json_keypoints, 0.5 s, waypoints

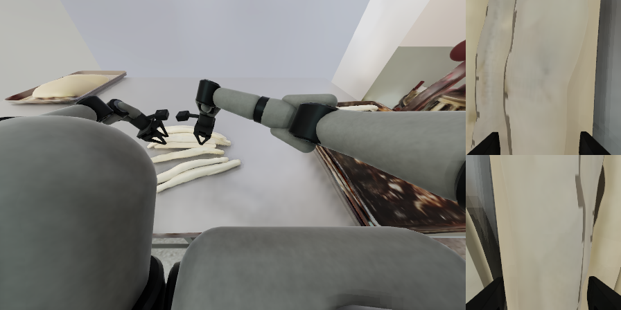R 535 193 37, 3 29 -96, 100 -8 1, 43. L 537 358 36, 11 -47 -87, -99 -9 -8, 41. Base. Camera 66 61 422, 70 0 -72, 0 -100 0
{"right": {"points": [531.8, 157.5, 151.2, 504.0, 195.3, 36.4, 566.9, 190.4, 36.8]}, "left": {"points": [523.9, 414.6, 141.1, 507.2, 355.0, 33.9, 567.7, 360.6, 38.6]}, "base": [0.0, 0.0, 0.000]}

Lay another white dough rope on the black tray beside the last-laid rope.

{"right": {"points": [531.2, 158.1, 149.6, 512.8, 195.0, 34.7, 557.7, 191.5, 35.2]}, "left": {"points": [524.0, 413.8, 138.5, 513.8, 355.0, 32.0, 558.9, 358.8, 35.3]}, "base": [0.0, -0.3, 0.000]}
